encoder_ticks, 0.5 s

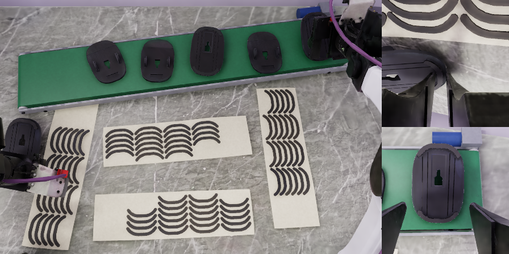R joints -8 121 85 4 -14 -11, 576 -344 100, 85 14 -50, 18 -98 3, 85. L joints 13 77 35 -35 6 111, 245 376 21, 26 -6 -96, -95 15 -26, 16. Camera 2 -5 863, 39 -1 -92, 3 -100 2
1963,3422,3017,2094,1883,1927,85,2200,2921,2445,1654,2119,3315,16

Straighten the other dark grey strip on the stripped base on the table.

2048,3379,3141,1890,1972,1972,78,2200,2922,2445,1654,2119,3315,16
